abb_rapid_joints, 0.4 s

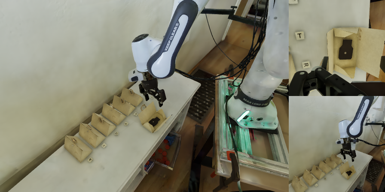R joints -12 22 15 -142 -1 150 -61, 404 55 120, -22 10 -97, -89 40 24, 88. Camera 298 571 764, 19 -64 -75, -96 -29 0
MoveAbsJ [-12.2,21.9,15.4,-142.0,-1.0,150.3,-61.4], vmax, fine, tool0;
g_MoveTo 87.7;

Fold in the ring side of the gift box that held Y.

MoveAbsJ [-12.0,24.7,14.4,-141.5,-2.0,152.6,-61.4], vmax, fine, tool0;
g_MoveTo 87.8;
